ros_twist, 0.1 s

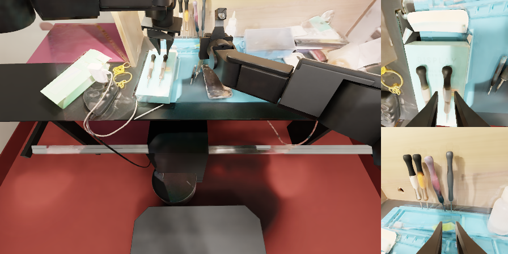R 776 -39 71, 96 20 -19, 19 -98 -8, 17. L 687 106 83, 1 11 -99, -9 -99 -11, 21. Base. Camera 219 26 419, 50 0 -86, -1 -100 -1

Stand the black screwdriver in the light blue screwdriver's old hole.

right_twist: {linear: {x: 0.006, y: -0.031, z: 0.011}, angular: {x: 0.00, y: -0.02, z: -0.05}}
right_gripper: {position: 0.017}
left_twist: {linear: {x: 0.000, y: 0.000, z: 0.000}, angular: {x: 0.00, y: 0.00, z: 0.00}}
left_gripper: {position: 0.022}
cmd_vel: {linear: {x: 0.000, y: 0.000}, angular: {z: 0.00}}
